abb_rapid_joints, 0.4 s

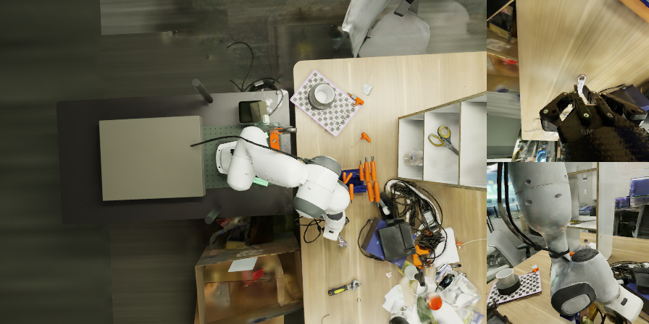R joints -18 40 -12 -138 20 198 17, 421 -346 70, 17 -36 -91, 90 43 0, 15. Camera 44 -2 1996, -4 -1 -100, 100 -1 -4
MoveAbsJ [-17.9,39.5,-12.4,-137.9,20.0,197.7,17.5], vmax, fine, tool0;
g_MoveTo 15.4;

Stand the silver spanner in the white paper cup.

MoveAbsJ [-17.7,33.0,-12.3,-142.9,19.6,193.7,16.7], vmax, fine, tool0;
g_MoveTo 0.1;
